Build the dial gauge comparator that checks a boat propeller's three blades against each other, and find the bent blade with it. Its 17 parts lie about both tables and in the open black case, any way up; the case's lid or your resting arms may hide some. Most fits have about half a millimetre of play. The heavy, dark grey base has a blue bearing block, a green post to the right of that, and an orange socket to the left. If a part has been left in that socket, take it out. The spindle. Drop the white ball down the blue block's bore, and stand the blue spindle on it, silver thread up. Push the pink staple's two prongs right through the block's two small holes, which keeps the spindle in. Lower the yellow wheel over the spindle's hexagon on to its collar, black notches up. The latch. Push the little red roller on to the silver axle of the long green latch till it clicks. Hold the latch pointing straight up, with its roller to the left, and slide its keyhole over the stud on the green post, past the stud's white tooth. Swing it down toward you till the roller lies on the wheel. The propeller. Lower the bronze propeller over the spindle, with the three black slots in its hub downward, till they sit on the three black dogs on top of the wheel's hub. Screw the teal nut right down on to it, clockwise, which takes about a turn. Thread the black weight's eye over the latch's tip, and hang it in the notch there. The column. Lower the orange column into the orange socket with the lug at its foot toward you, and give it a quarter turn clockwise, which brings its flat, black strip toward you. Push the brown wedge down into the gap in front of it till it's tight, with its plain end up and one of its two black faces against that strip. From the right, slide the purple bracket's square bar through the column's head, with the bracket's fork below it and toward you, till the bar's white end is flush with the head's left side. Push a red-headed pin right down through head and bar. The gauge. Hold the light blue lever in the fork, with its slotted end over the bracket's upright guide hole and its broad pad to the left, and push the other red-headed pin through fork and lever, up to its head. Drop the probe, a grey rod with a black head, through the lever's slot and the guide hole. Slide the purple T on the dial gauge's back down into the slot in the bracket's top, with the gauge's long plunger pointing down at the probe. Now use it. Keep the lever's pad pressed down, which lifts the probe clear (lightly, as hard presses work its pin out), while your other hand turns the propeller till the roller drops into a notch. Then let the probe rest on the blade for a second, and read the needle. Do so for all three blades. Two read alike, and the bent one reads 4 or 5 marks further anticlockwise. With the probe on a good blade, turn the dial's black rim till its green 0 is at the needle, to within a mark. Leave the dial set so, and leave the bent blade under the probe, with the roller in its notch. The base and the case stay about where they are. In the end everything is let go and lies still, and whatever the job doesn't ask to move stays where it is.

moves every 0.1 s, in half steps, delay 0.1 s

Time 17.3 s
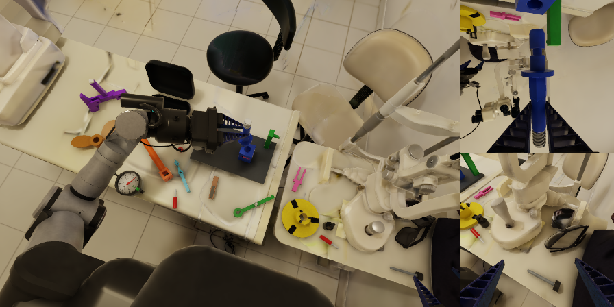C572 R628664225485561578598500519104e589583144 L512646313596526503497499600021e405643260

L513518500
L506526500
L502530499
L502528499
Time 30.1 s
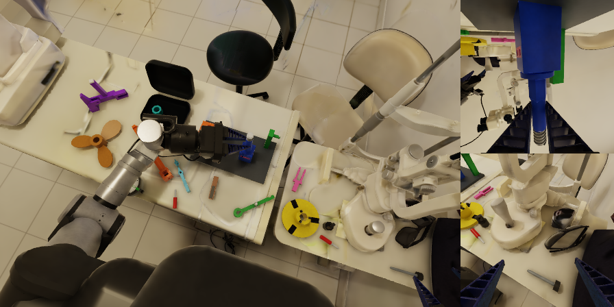C572 R628664225485561578598500519104e588583143 L515667314598521500500498600021e414649256

L499504502
L499506502
L500506500
L500506500
L499504502
R494510487514514498460 L499504502499500502514
R486520473530528495460 L501504502499500502513
R459526472531524499460 L461496501501500502511
R442522488527516500479 L425480499
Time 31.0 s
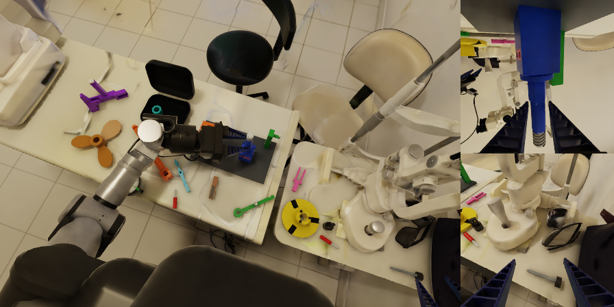C572 R626667221496550586600496507066e580590136 L514667314598522500500499600032e413649256

R417520501521502502491 L400470506498500509500
R394520508516492506500 L399458511498504515500
R386512523513484509500 L402452514499504517540
R388510530512482511500 L408456512499504517540
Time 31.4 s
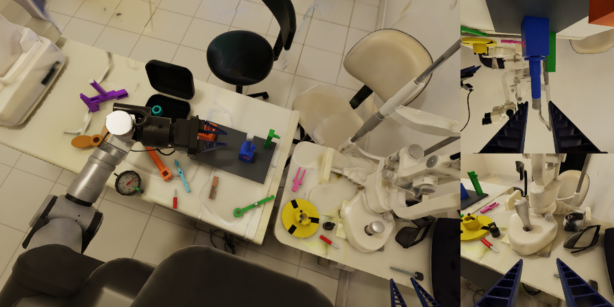C572 R608671221496538592600497506051e567600129 L494661315596529499501500600039e401643256

R393504546511478516500 L423464508498504515540
R395498555512476519500 L438470508500504513539
R403492566508478521500 L456478505498502509527
R408494570506480521500 L464480506498502507512
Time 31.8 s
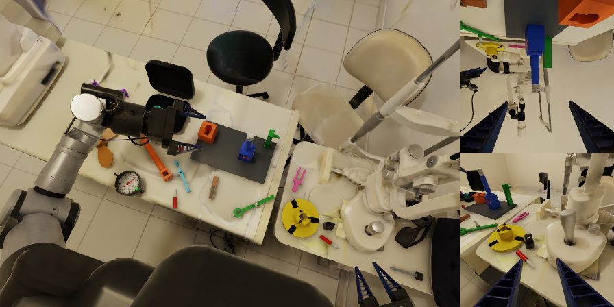C572 R587672231478529593598508521051e567604130 L480654317592538496504501600097e392634259

R418492582500486521500 L471484502
R426494590494492521500 L474484503499500504500
R432492597487496518500 L484492503
R437492599482500518500 L494496500
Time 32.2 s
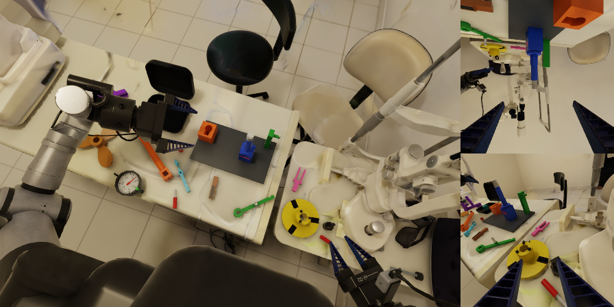C572 R572671248468528590594523526051e577606136 L474651318591541496504501600103e390631260

R442496600477506513500
R446500601472512510500
R459502572476512503500
R473504543480510497500
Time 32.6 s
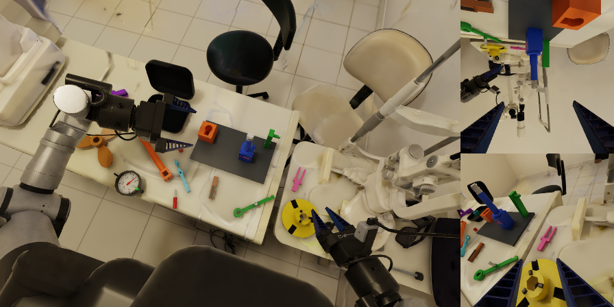C572 R563672268472541586593535514051e594602153 L474651318591541496504502600103e389631260

R482510530480510495500
R482508532482510495500
R485510527484510494500
R488510522483510492500
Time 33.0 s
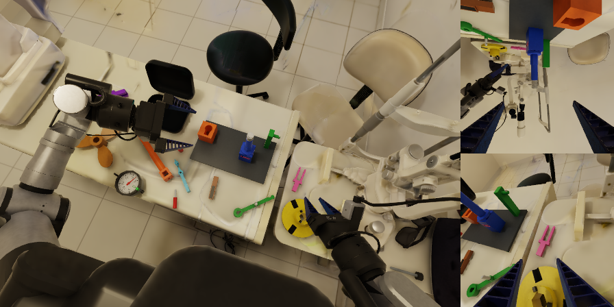C572 R560674274481554582594533500051e604599169 L474651318591541496504502600103e389630260

R492510521483512492500
R490508524483512492500
R488514531476518490500
R487518541469522486500
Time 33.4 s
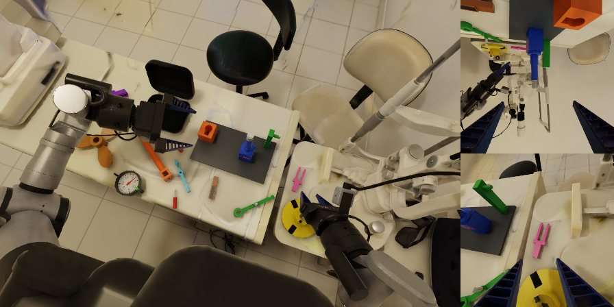C572 R559678278493567574595526485051e605605183 L474651318591541495504502600103e389630260

R482518545468522484500
R488518545470522484500
R490516536476520488500
R494512531481516491500
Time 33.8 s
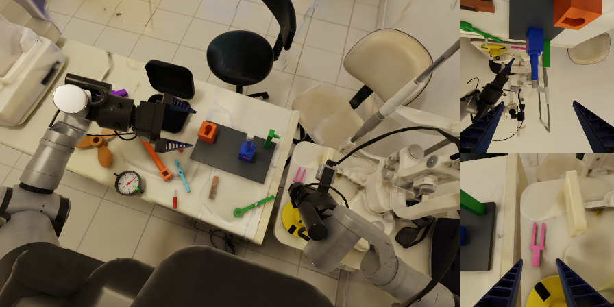C572 R557683286512582556593510465051e598620206 L474651318591541495504502600103e389630260

R496512522483512492500
R497510520485512492500
R499504511491506496500
R500500506e498492513
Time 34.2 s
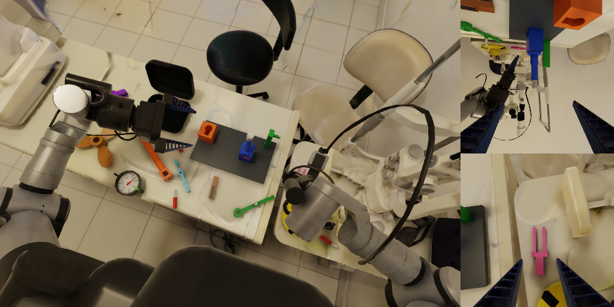C572 R556685290521587545590501457051e591624220 L474651318591541495504502600103e389630260

hold
hold
hold
hold
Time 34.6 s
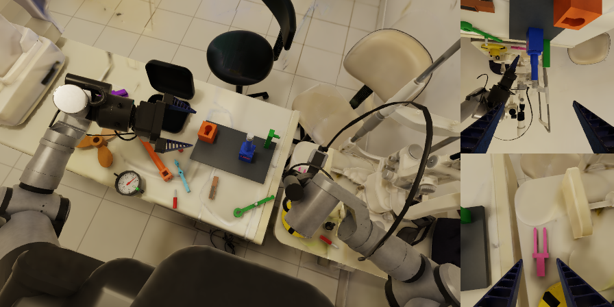C572 R556685290521587544590501456051e591623221 L474651318591541495504502600103e389630260

R507522508
R511542518500502500500
R513546515
R510536512
R507528510
